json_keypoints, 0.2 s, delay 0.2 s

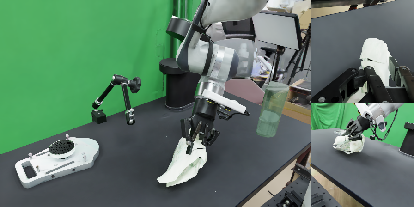R 358 41 115, -36 59 -72, 41 80 44, 25. Camera -80 487 596, 73 -51 -46, -57 -82 0
{"arm": {"points": [401.0, -30.2, 201.5, 348.4, 22.5, 104.7, 367.0, 58.5, 124.8]}}

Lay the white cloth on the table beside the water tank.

{"arm": {"points": [400.5, -29.9, 198.1, 339.0, 4.1, 91.9, 374.3, 72.9, 127.6]}}
